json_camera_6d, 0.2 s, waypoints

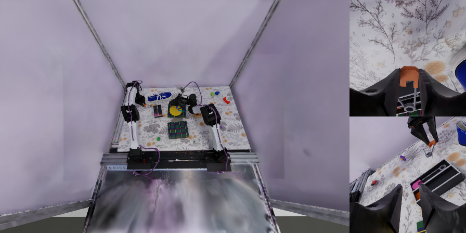R -36 -126 1009, -98 -19 -2, 7 -43 90, 25. L -308 -118 1116, -6 45 89, 31 -84 45, 24. Camera 958, -2 -50 -86
{"right": {"position": [-0.036, -0.126, 1.009], "rotation": [0.178, -0.882, -0.436, 0.070, -0.431, 0.900], "gripper": 0.025}, "left": {"position": [-0.308, -0.118, 1.116], "rotation": [-0.947, -0.306, 0.093, 0.315, -0.838, 0.446], "gripper": 0.024}}

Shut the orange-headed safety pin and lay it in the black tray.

{"right": {"position": [-0.083, -0.104, 0.978], "rotation": [0.221, -0.783, -0.581, 0.059, -0.584, 0.810], "gripper": 0.024}, "left": {"position": [-0.288, -0.123, 1.070], "rotation": [-0.937, -0.220, 0.272, 0.311, -0.879, 0.361], "gripper": 0.000}}
